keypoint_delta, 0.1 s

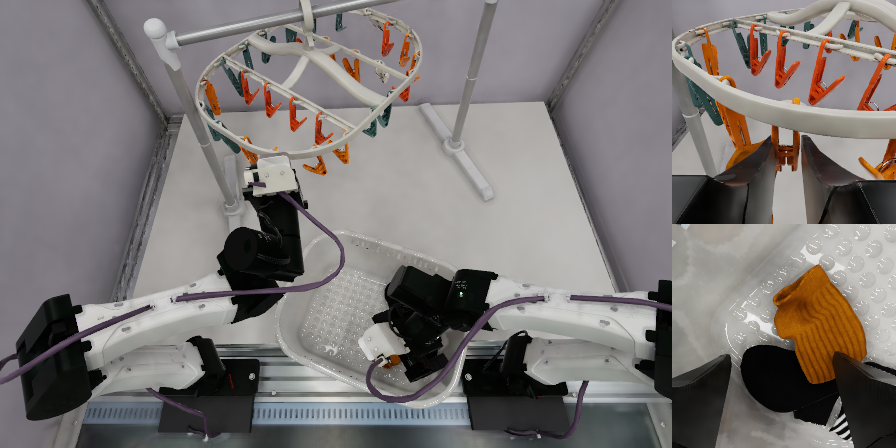R 105 792 157, -43 85 -29, -47 6 88, 77. L -122 505 403, -13 -21 97, 99 0 13, 18. Camera 856, -4 87 49, 100 4 0

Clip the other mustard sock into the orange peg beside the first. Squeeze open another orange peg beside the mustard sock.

R497501503490503505492494516 L500500500482500498518500502
